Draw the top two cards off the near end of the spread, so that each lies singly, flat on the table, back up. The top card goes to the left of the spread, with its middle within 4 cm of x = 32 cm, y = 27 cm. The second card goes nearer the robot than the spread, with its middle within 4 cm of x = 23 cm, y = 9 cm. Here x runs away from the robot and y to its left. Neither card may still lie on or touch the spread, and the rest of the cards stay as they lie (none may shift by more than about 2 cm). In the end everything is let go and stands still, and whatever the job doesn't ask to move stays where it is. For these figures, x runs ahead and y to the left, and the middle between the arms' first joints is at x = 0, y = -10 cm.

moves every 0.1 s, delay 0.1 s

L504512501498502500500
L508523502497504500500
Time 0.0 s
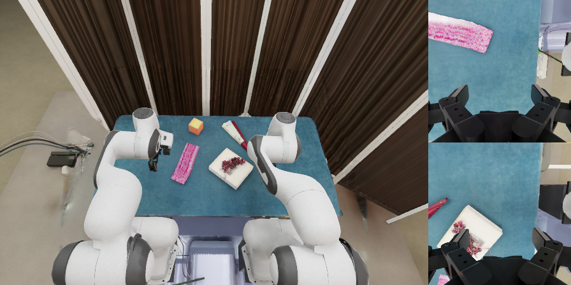C556 R567741384501600499502498400085e566654267 L440741383497600496499496400085e442653267

L511538503495507501500
L514550504493510501500
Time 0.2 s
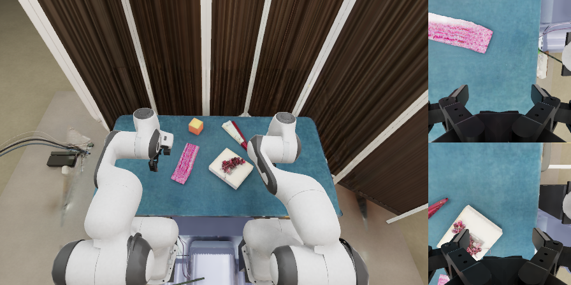C556 R567741384501600499502498400085e566654267 L440742383497600496498496400085e442653268

L515556504492511501500
L514558504491511501500
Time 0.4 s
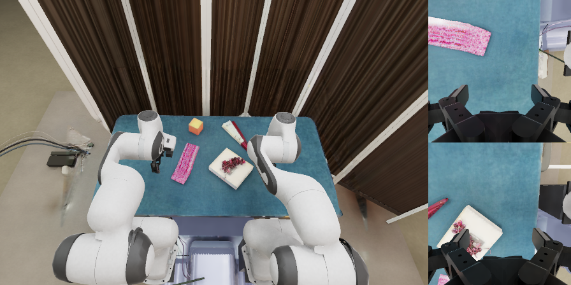C556 R567741384501600499502498400085e566654267 L442748383496600493494493400085e442651272

L512557504491511501500
L511556503491511501500
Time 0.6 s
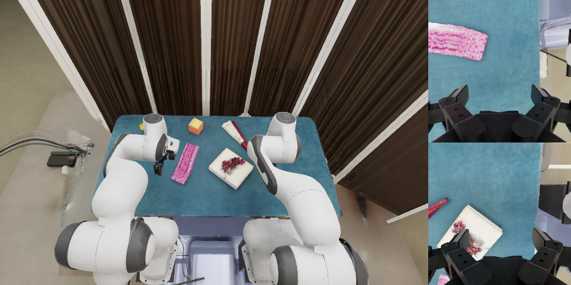C556 R567741384501600499502498400085e566654267 L444756384496599490489489401085e442649279

L510556503492511501500
L510556503492511502500
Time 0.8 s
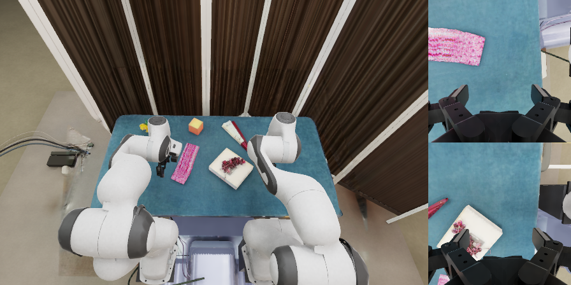C556 R567741384501600499502498400085e566654267 L446763384495599486485485402085e442647286

L509555502492512502500
L508555502492512502500
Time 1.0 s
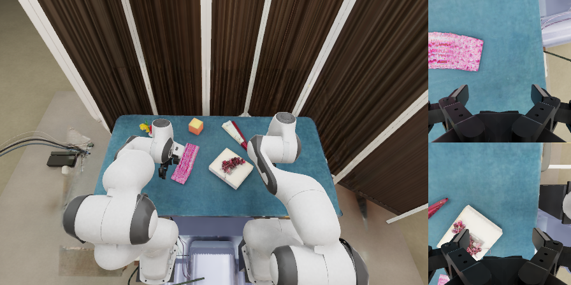C556 R567741384501600499502498400085e566654267 L447771385495598483481482403085e442646294

L508555503492512502500
L507552504492511502500
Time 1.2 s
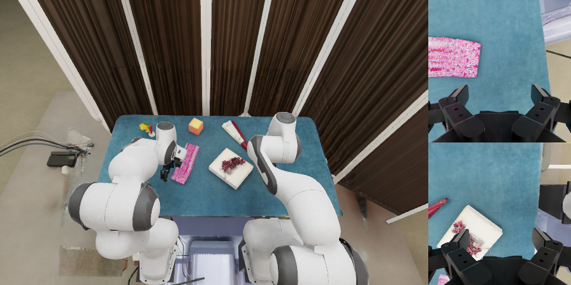C556 R567741384501600499502498400085e566654267 L449778384493598480476479405085e443646302

L506540505494509502500
L505534506494508502500
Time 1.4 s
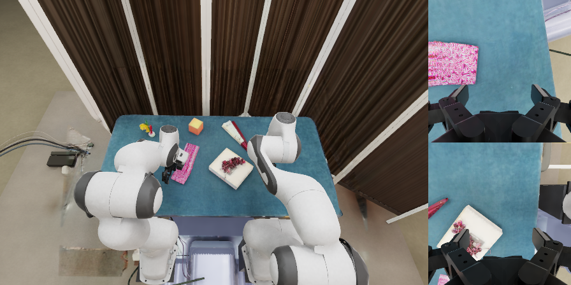C556 R567741384501600499502498400085e566654267 L450785384492597477472476407085e443646309

L505529506495508502500
L504526506496507501500
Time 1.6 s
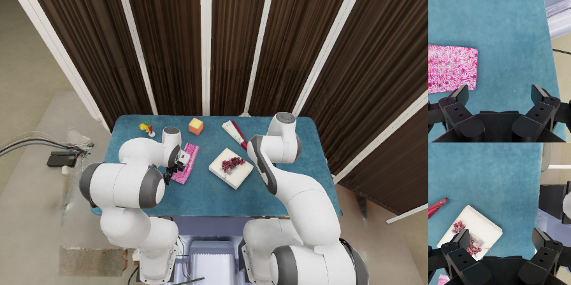C556 R567741384501600499502498400085e566654267 L450790384491596475470473409085e444647315

L504524505497507501500
L503521504497506501500
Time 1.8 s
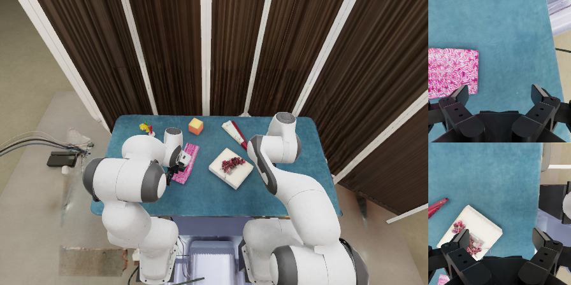C556 R567741384501600499502498400085e566654267 L451793385490596473468471410085e444648319

L502519503497505501500
L502517503498505501500
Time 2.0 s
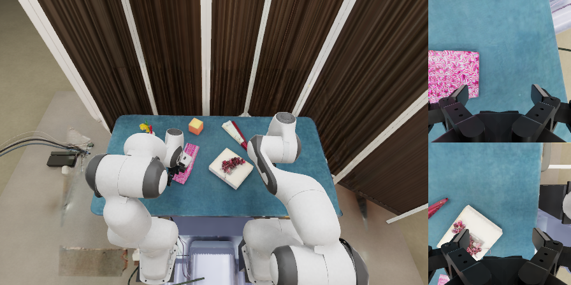C556 R567741384501600499502498400085e566654267 L451795385489595472467470411085e444648322

L502516504498505501500
L502515504498505501500
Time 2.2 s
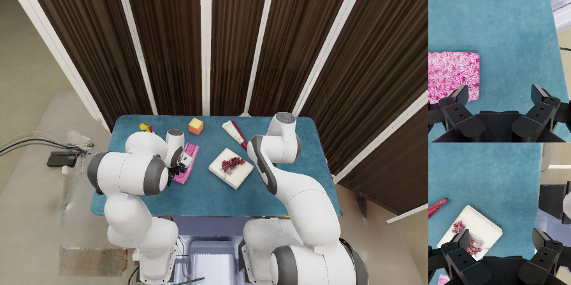C556 R567741384501600499502498400085e566654267 L452797385489595471466469411085e445649325

L502515503498505501500
L502512503498504501500
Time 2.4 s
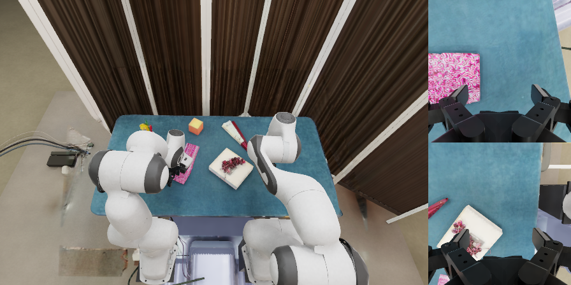C556 R567741384501600499502498400085e566654267 L452798385488595471465469412085e445650326

L502510503499504501500
L501508503499503500500
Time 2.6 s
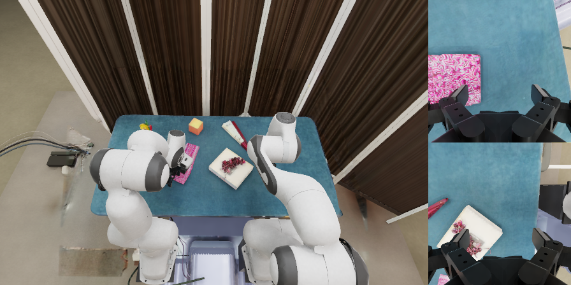C556 R567741384501600499502498400085e566654267 L452799385488595470464468412085e445650328

L501506503
L500506502
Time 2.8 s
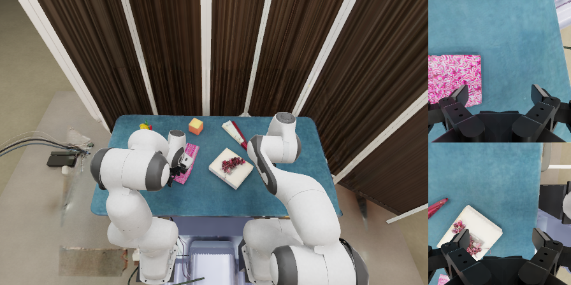C556 R567741384501600499502498400085e566654267 L452800386488595470464468412085e445650328

L500505502
L500505501
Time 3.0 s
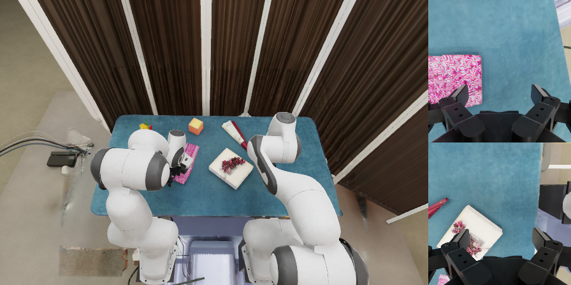C556 R567741384501600499502498400085e566654267 L452800386488595470463468413085e445650328

L500504501
L500503501
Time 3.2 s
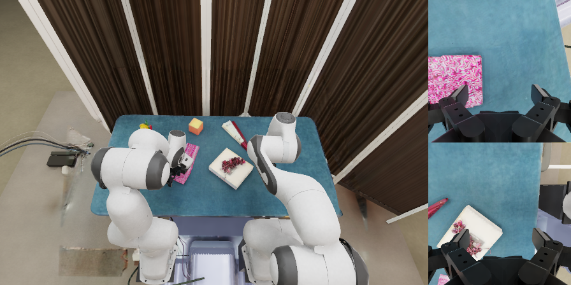C556 R567741384501600499502498400085e566654267 L452800386488595470463468413085e445651329

hold
hold
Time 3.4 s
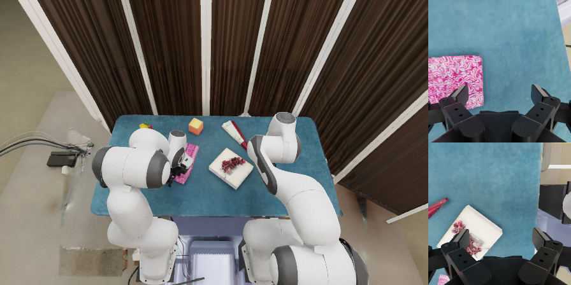C556 R567741384501600499502498400085e566654267 L452801386487594470462467413085e445651330

hold
hold
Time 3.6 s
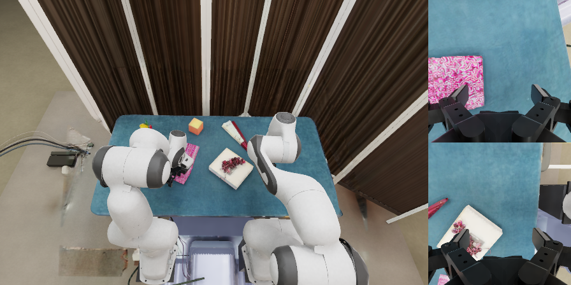C556 R567741384501600499502498400085e566654267 L452801386487594470462467414085e445651331

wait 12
R493501500 L508505495
R485501501499501500500 L515512491
R473502501498503501500 L515518491
R461503502497504501500 L512524491
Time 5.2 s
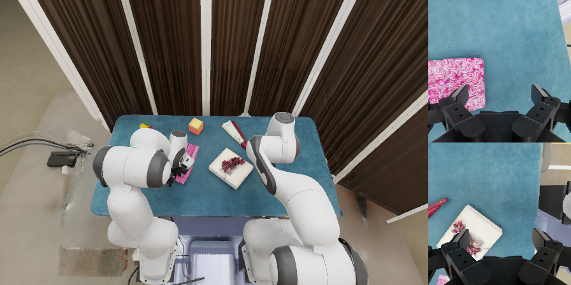C556 R566741384502600499502498400085e566654267 L454802386487595470461468414085e446651331

R453505503497505502500 L507527493
R450506503496505502500 L503529496
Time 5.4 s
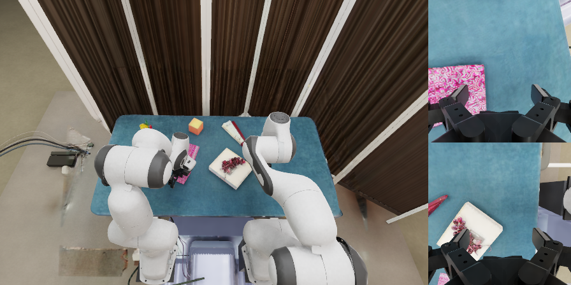C556 R561741384502600499500499400085e565654267 L455804385487595471460468414085e446652332

R450507504495505503500 L499523491
R451508505494505503500 L496517486
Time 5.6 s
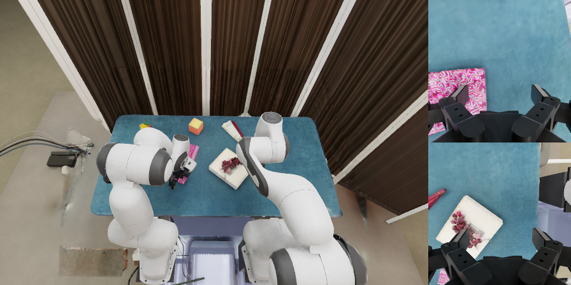C556 R554741384502600498498498400085e565653268 L456807384487595471460468414085e447653334

R452509506494505503500 L491513477
R451510507493505503500 L488512470
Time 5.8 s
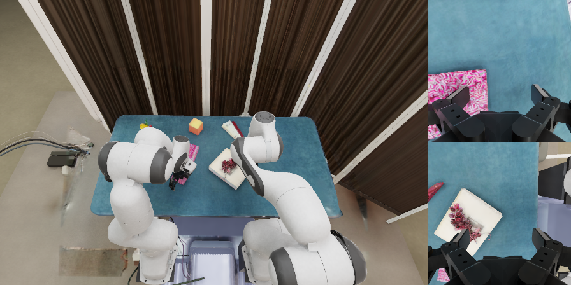C556 R548742384501600497496497400085e565653270 L456808383487595471460468414085e447653335

R451511507493505503500 L483512467
R450512507494505503500 L479510466
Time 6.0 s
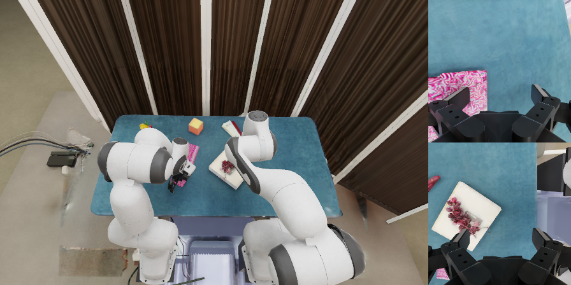C556 R542742384501600495494495400085e565651273 L454810380487595470460468414085e447653335

R450513506494505503500 L475505469
R450514507494505503500 L471501473
